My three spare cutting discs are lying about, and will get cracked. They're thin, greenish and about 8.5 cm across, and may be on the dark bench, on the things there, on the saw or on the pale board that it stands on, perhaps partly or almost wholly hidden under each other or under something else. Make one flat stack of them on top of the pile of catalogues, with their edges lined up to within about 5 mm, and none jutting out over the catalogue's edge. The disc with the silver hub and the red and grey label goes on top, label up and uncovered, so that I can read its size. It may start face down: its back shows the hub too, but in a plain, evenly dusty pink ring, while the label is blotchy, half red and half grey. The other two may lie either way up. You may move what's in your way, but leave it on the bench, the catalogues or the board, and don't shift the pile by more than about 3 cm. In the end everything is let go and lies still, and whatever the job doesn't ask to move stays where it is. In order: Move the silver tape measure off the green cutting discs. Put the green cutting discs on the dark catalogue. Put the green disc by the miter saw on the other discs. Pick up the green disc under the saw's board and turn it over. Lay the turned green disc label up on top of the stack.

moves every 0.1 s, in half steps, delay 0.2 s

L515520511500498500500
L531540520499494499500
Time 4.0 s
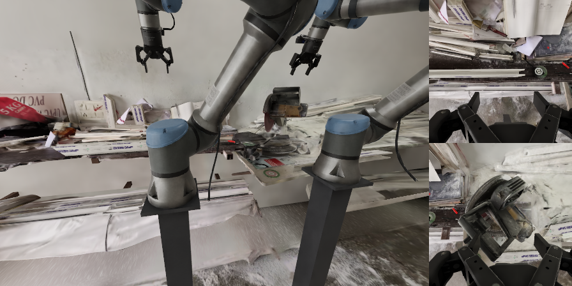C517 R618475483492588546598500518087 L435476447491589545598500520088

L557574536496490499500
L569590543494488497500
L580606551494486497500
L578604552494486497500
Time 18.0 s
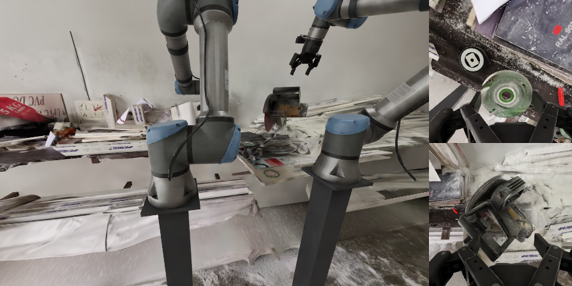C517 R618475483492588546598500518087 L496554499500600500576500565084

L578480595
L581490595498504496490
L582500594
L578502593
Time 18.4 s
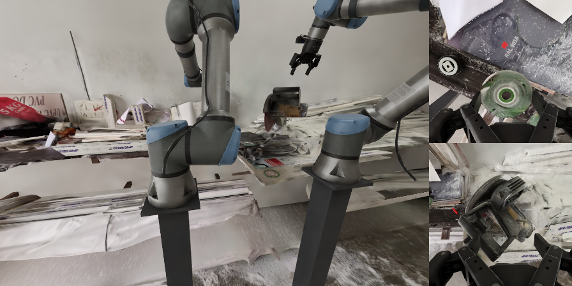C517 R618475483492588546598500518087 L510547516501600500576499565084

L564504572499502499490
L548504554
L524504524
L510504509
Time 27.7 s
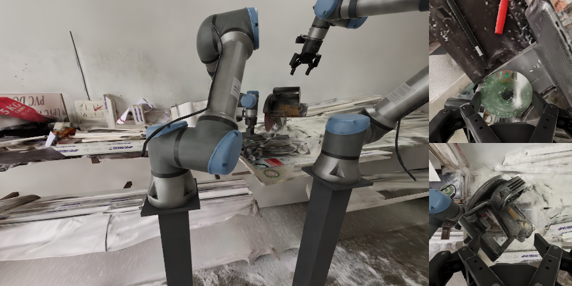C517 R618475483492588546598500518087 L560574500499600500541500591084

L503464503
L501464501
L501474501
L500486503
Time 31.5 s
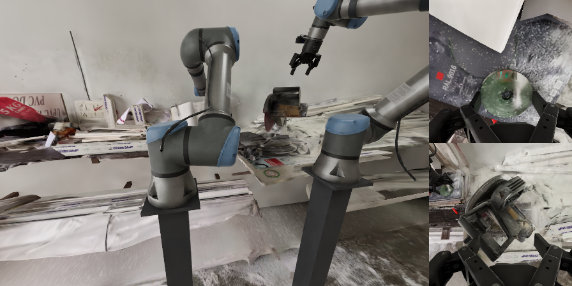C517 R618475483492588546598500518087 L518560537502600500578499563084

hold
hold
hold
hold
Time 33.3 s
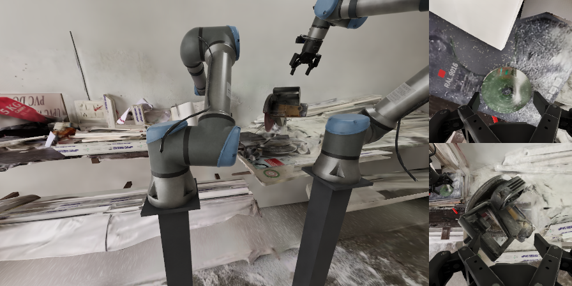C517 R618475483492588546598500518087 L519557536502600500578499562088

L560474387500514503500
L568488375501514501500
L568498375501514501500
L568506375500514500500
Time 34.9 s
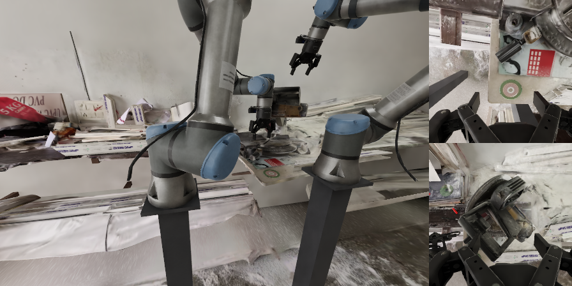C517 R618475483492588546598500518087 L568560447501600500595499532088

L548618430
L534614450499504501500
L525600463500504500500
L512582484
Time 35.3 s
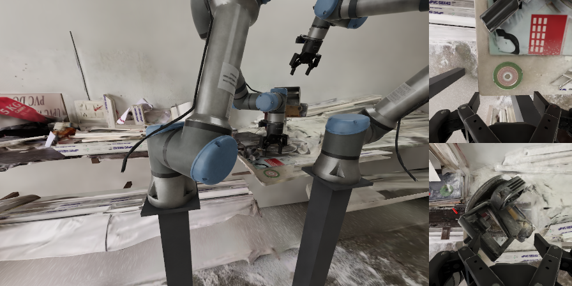C517 R618475483492588546598500518087 L577580434500600500596500529088

L504576493
L499556499
L499542499
L500520500
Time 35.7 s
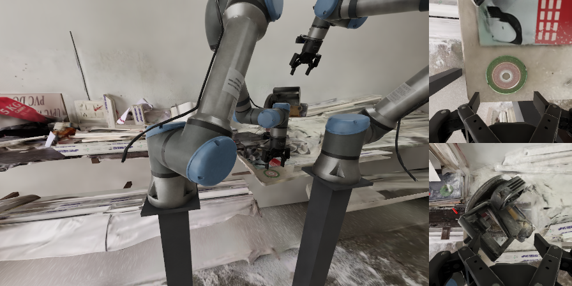C517 R618475483492588546598500518087 L579594432501600500596499528088

L500510500
hold
hold
L500512500503500500500
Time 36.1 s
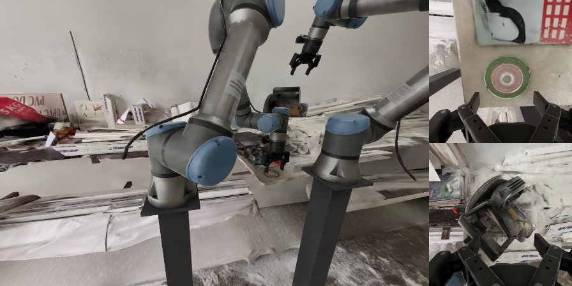C517 R618475483492588546598500518087 L579596432500600500596500528088

L501522501506500500500
L502528504507500501500
L502528504506500500500
L502524504
L502520504504500498500
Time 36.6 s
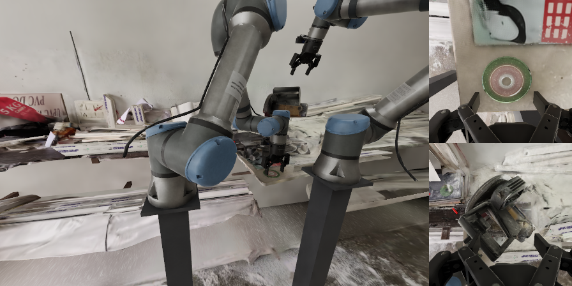C517 R618475483492588546598500518087 L579600433501600503596499528088

L499514504
L497510506
L495506509
L494504516
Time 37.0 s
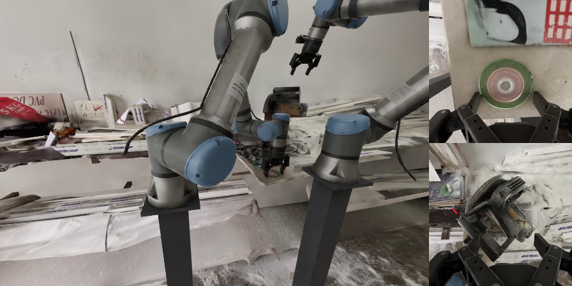C517 R618475483492588546598500518087 L579603433501600505596497528088

L492502520
L491502522
L500500500
L500500500
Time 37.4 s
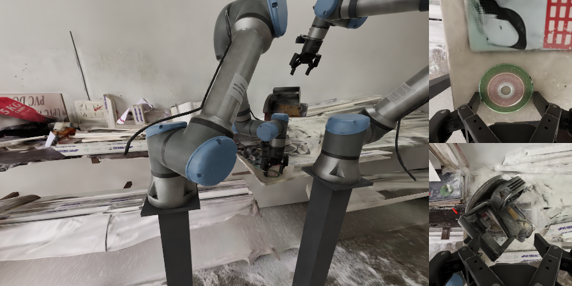C517 R618475483492588546598500518087 L579602435502600505596497528088

L503496484
L502502486
hold
hold
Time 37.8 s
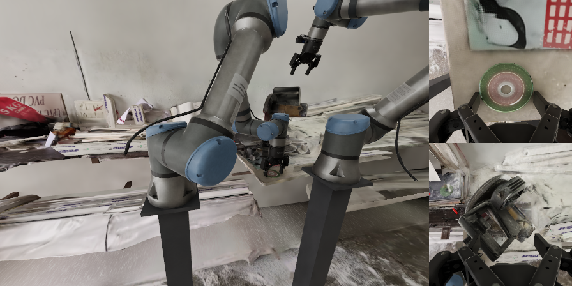C517 R618475483492588546598500518087 L579602434501600505596497528088

hold
L500500494
L501500490
L501502490
L501502496
L499502504
L498504509
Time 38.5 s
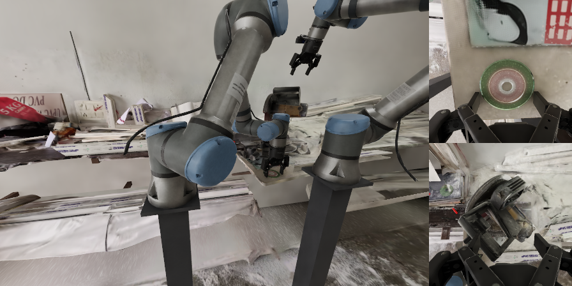C517 R618475483492588546598500518087 L579602433501600505596497528088

L495502514
L497500516
L495500517
L495502517
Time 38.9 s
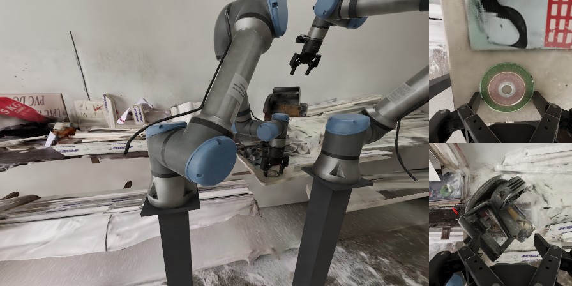C517 R618475483492588546598500518087 L579603435501600505596497528088

L496502510
L499502504
hold
hold
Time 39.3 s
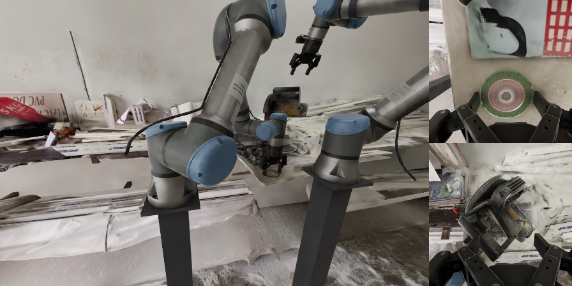C517 R618475483492588546598500518087 L578603437501600505596497528088

hold
L497504500
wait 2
L499504499500500500490
L499504499500500500490
L499504499500500500490
L499506499499500501492
L500500500500500500491
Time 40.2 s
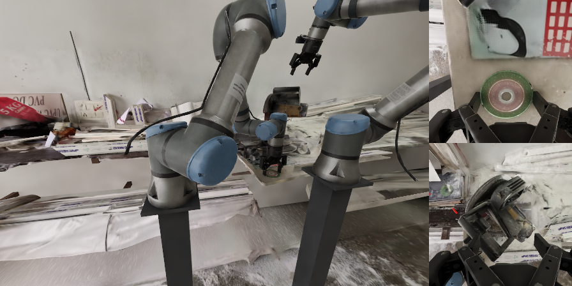C517 R618475483492588546598500518087 L578603437502600506596497528088

L500500500500500500492
L500498500500500500492
L500498500500500500492
hold
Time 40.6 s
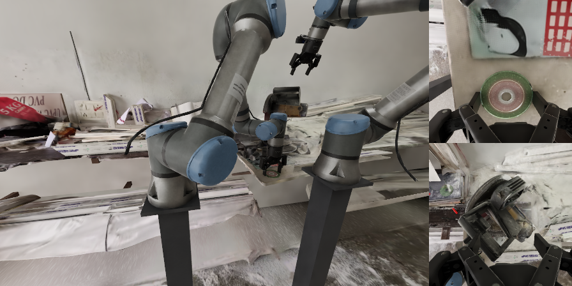C517 R618475483492588546598500518087 L578602437502600506596497528086

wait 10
L500496500
L500494500
L499474499
L500456497
L500440497
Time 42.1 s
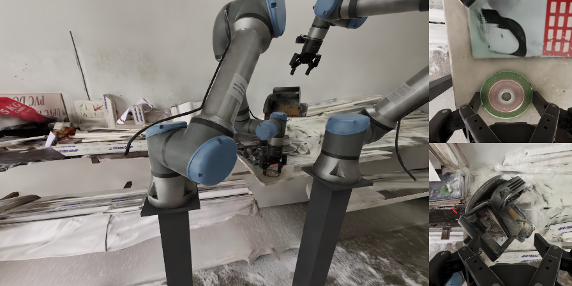C517 R618475483492588546598500518087 L578601437502600506596497528086

L498440496
L500460497
L501482499
hold
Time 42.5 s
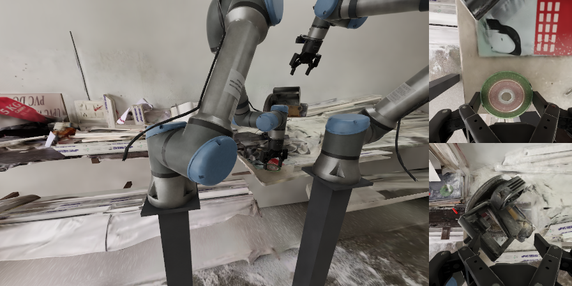C517 R618475483492588546598500518087 L578591437502600506596497528086

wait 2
L491470510
L481442518499502499490
L466400534496504496490
L460382542494504495490
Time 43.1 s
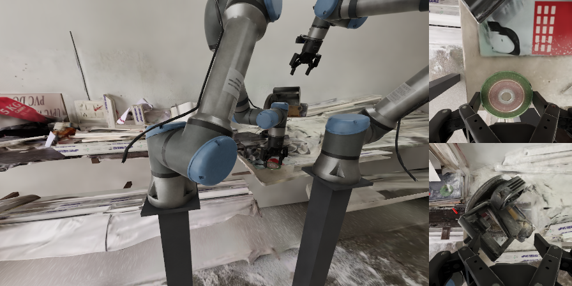C517 R618475483492588546598500518087 L576586438502600506596497527086

R467494500504490501500 L446374556495504493490
R435486503509480502500 L438382562495504493490
R387478505516464506500 L424400574501506484490
R366474505517458508500 L419410583503504476490
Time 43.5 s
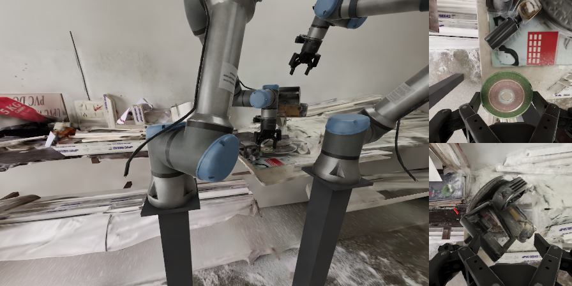C517 R612474483489587547597500524087 L567565447505600502597494525086

R349478506519452509500 L408430589507504469490
R347482507519452509500 L404440591506504470490
R346494512518454513500 L400448590507504471490
R345498510515456516500 L400448590507502471490
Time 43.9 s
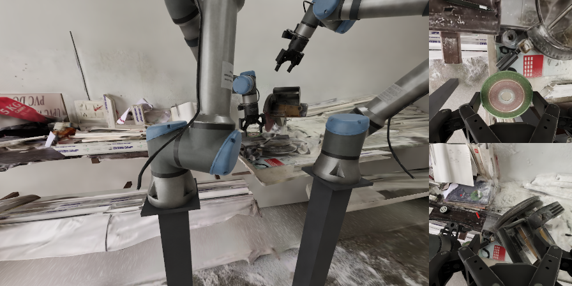C517 R587469485470580552587500550087 L551551463522597505595477522086

R346508512512458516500 L394448584506502470490
R346514514512458516500 L389446580506504470490
R348520516512458516500 L383442566507504466490
R348520516514458518500 L380442558510504463490
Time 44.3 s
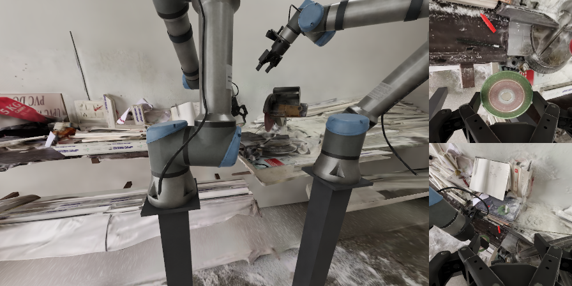C517 R558470487448571547569503572087 L532541479540591507589459519086

R348522513514458518500 L375440546510504453490
R349526511514458518500 L373440539510504447490
R350536510512456516500 L369438522509504443490
R353540510515456516500 L369440513509504443490
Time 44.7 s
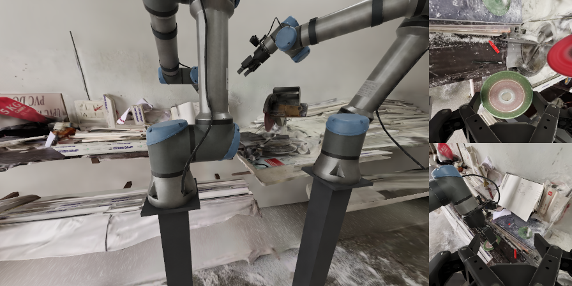C517 R530474490429560536547503588087 L509531488564576511575435514086

R356550507511462526500 L366440505509504443490
R360556505507468536500 L366440502510502444490
R365570499503470541500 L365440499509504446490
R370578498503470541500 L365440499509504446490
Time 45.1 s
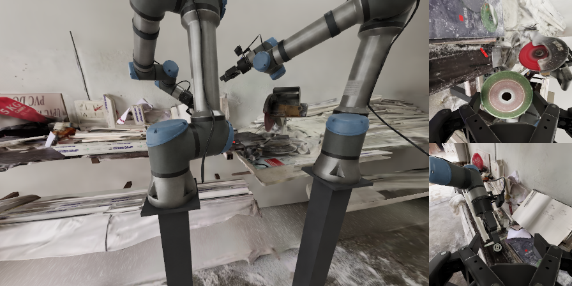C517 R504482491413545521524501597087 L485520489587547512547412508086

R374584496503470541500 L365442499509504446490
R375588497503470541500 L365442497509502446490
R379586496505472539500 L392456497506502457490
R378582495503472538500 L419468500506502467490
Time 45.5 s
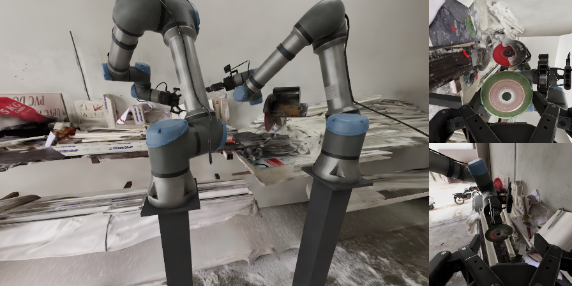C517 R480496491402520504504503600087 L460508489598514511514401502086

R401558493501480528500 L463486499502502486490
R419540494501488517500 L483494501501500493490
R439518493500496506500
R437512494
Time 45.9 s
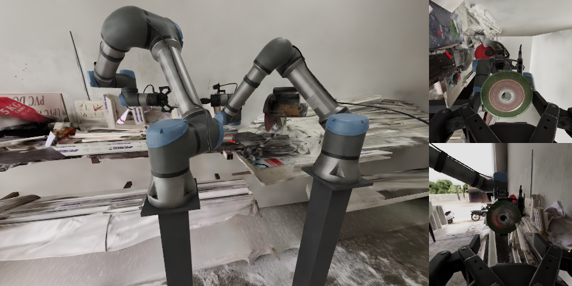C517 R461508490400501491491500600087 L450504489599500510500400500086

R443506494
R443504494
R466502496
R486502498
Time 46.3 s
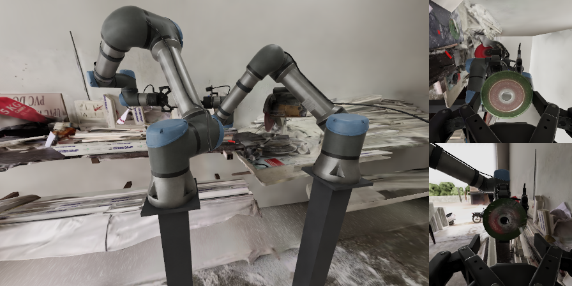C517 R451509489401500490490500599087 L450504489599500510500400500086

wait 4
R487500496
R474498496
R471496496
R479496497
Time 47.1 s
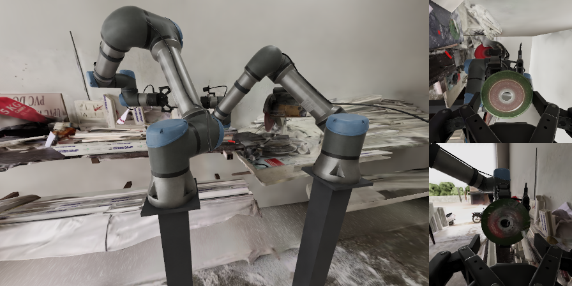C517 R447509488401500490490500599087 L450504489599500511500400500086

R487494499
R489490498
R494486500
R496482499
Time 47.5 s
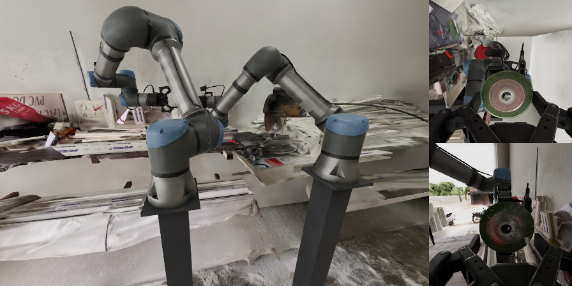C517 R444508488401500490490500599087 L450504489599500511500400500086

R500478500
R500476500
R500482500
R500490500
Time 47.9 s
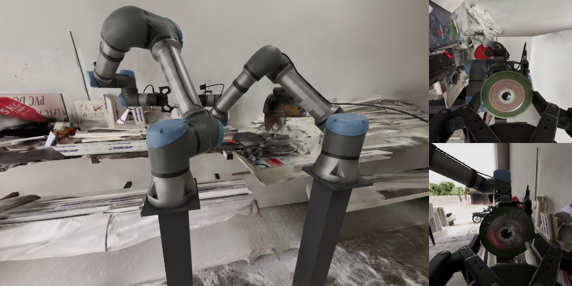C517 R444506488401500490490500599087 L450504489599500511500400500086

R500494500501500501490
R500494500501500501490
R500496500501500501491
R500496500500500500492
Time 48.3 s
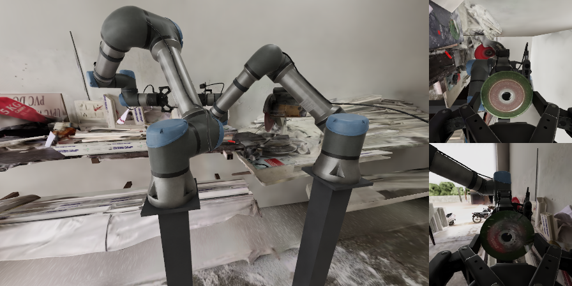C517 R444505488401500490490500599086 L450504489599500511500400500086

R500496500500500500492
R500496500500500500492
R500496500
R500496500
R500496500
R500496500
R500496500
R500496500
R500496500
R500496500
R500496500
R500496500
R500496500
R500496500
R500496500
R500496500
R500496500
R500496500
R500496500
R500496500 L501500499500500500514
R500496500
R500496500
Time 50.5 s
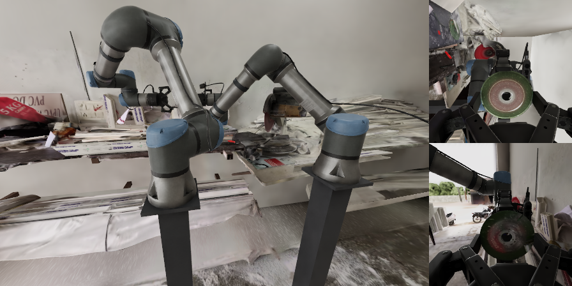C517 R444505488401501490490500599085 L450504489599499511499400500086

R500496500
hold
hold
hold
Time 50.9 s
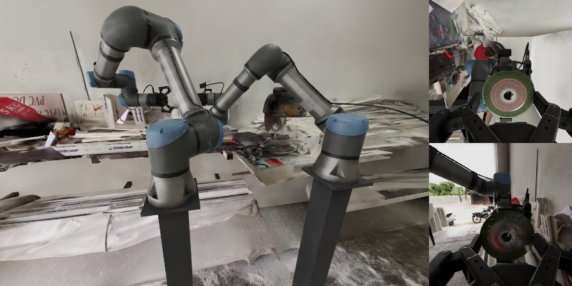C517 R444504488401500490490500599085 L450504489599499511499400500088

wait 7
R527500503 L482500499
R554500506 L463500496
R580500516500504494490 L443502494
R583502522499508489490 L437502494
R595506538497520468490 L412502493
R603510553495530449490 L390502490
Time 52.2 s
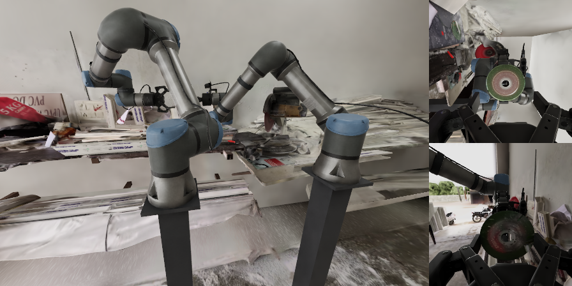C517 R456505490400504491492501600085 L442504488599500511500400500088

R612512564493538437490 L396502489
R611514566493540437490 L419502491
R609524564494540435490 L457502496
R606532564494538435490 L480502498
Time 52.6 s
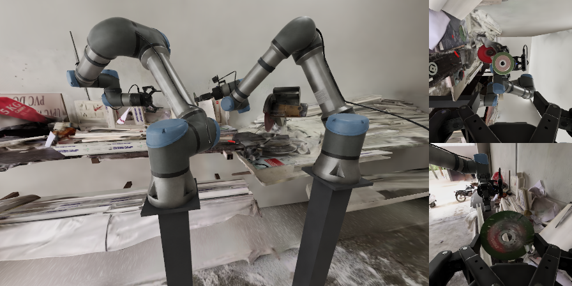C517 R475507501408538511514505599085 L425504486599500511500400500088

R602548563483536439490
R599558560473538443490
R594574561466540445490
R589584559466538445490
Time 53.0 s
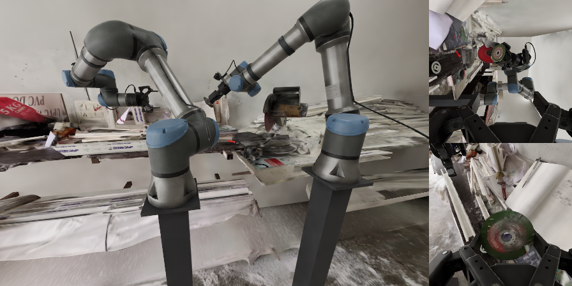C517 R494515512435572524539504592085 L423504486599500511500400500088

R585592558465538446490
R585598555463538445490
R583598554465538446490
R582598556465538446490
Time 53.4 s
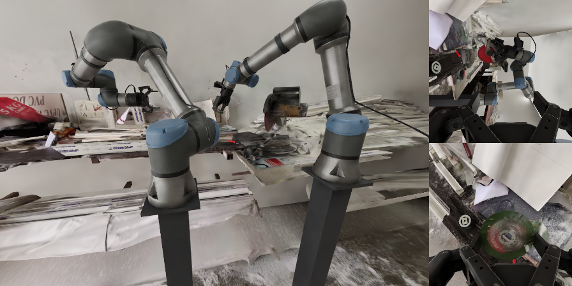C517 R510531522470594517562505579085 L423504486599499511499400500088

R566578544473530459490
R548558533479522470490
R523528516491510486490
R509514508495504493490
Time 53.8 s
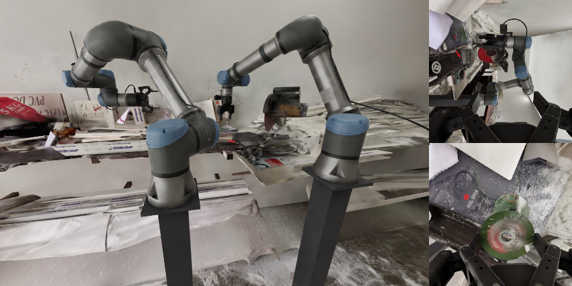C517 R522545530499600502577500564085 L423504486599499511499400500088

hold
hold
hold
hold
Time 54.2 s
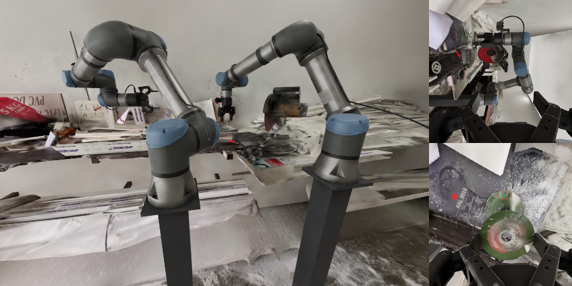C517 R523546531502600500578499563085 L423504486599499511499400500088

hold
hold
hold
hold
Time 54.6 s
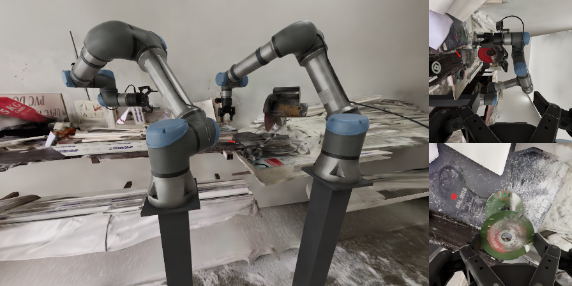C517 R523547531502600500578499563085 L423504486599499511499400500088

R488522513
R479542527
R473554532
R477550528
R488540516
R495534509
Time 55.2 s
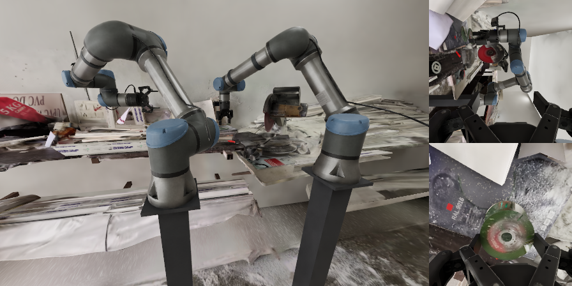C517 R519555536502600499578499563085 L423504486599499511499400500088

R503522503
R501518501
R503508500
R503504500
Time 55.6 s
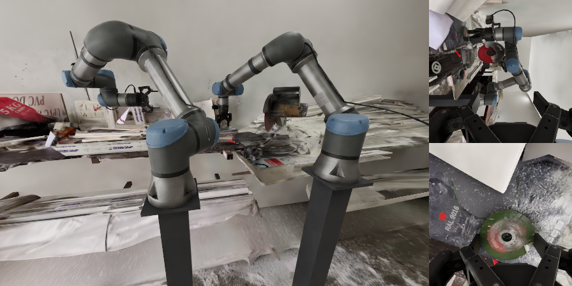C517 R518560537502600500578499563085 L423504486599499511499400500088

R503502500500500500514
hold
hold
hold
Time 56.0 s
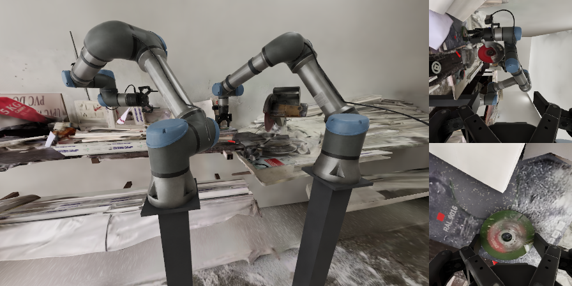C517 R518560537502600500578499563087 L423504486599499511499400500088

hold
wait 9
R500486500
R499472499
R495444485
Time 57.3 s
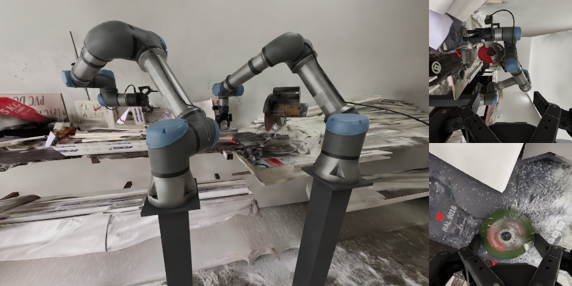C517 R519560537502600500578499563087 L423504486599499511499400500088

R492426471
R486400453
R485388446
R485400451
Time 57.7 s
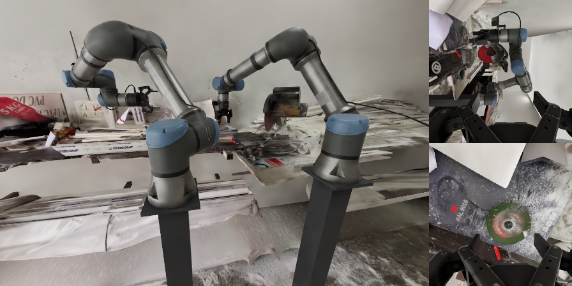C517 R518548532502600499578499563087 L423504486599499511499400500088

R488422462
R493462480
R495482490
hold
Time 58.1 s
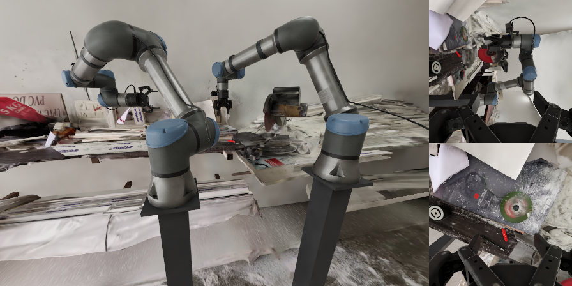C517 R516533525502600500578499563087 L423504486599499511499400500088

hold
hold
hold
hold
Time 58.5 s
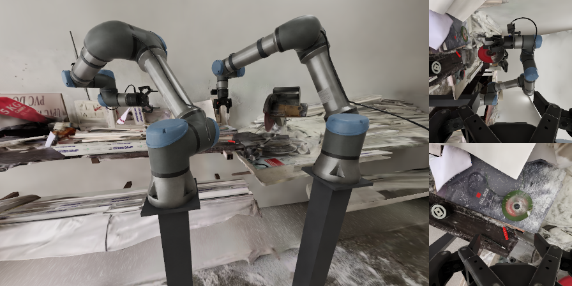C517 R516533525502600500578499563087 L423504486599499511499400500088

hold
hold
hold
hold
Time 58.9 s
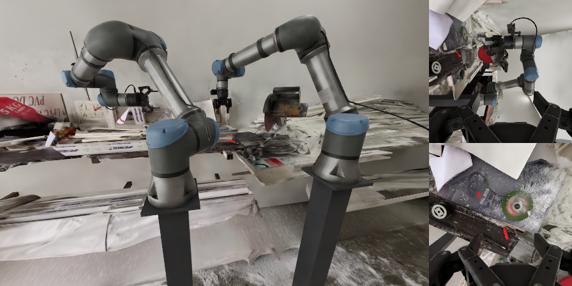C517 R516533525502600500578499563087 L423504486599499511499400500088

hold
hold
hold
